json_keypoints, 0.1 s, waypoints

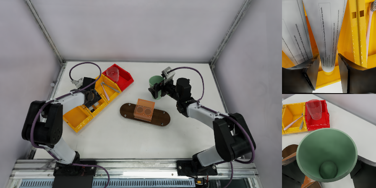R 403 -101 174, 73 65 -20, 66 -75 -3, 83. L 378 268 38, 53 20 -83, 59 -78 18, 40. Camera -115 3 862, 55 -3 -83, -1 -100 3
{"right": {"points": [315.7, -179.4, 197.7, 369.1, -62.4, 175.1, 437.5, -139.4, 172.5]}, "left": {"points": [315.1, 243.6, 136.7, 396.0, 244.2, 43.1, 360.3, 291.4, 32.0]}}

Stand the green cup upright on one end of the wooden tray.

{"right": {"points": [306.9, -211.8, 187.2, 362.7, -98.4, 170.3, 422.1, -160.3, 169.5]}, "left": {"points": [316.5, 242.8, 137.7, 396.3, 243.9, 43.1, 360.7, 291.2, 32.7]}}
